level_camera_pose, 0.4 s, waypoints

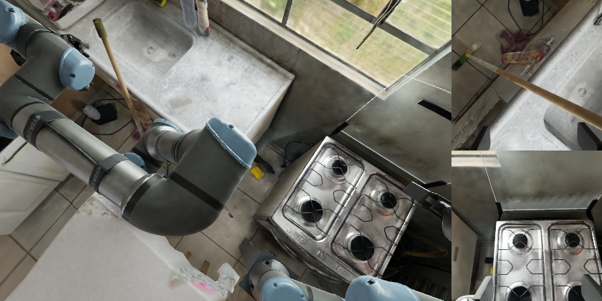R 437 481 25, 30 87 39, 80 -1 -61, 87. L -449 618 448, -8 94 33, -11 -34 94, 88. Camera 1821, 0 96 27, 100 0 0
R609620256530587539580499439087 L388655362492594533489466594088

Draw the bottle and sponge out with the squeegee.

L381678376510598520434491575088
